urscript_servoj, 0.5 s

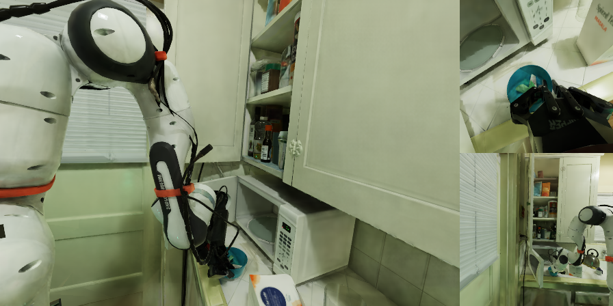R joints 7 9 -7 -148 -124 155 -5, 476 -32 38, 56 -36 -75, -74 -63 -24, 20. Camera 53 -404 503, 71 69 -13, 70 -71 7
servoj([0.1195, 0.1574, -0.1199, -2.5889, -2.1710, 2.7084, -0.0930])
rq_move(196)

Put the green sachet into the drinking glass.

servoj([0.1276, 0.0265, -0.1167, -2.6702, -2.0216, 2.7178, -0.1657])
rq_move(197)
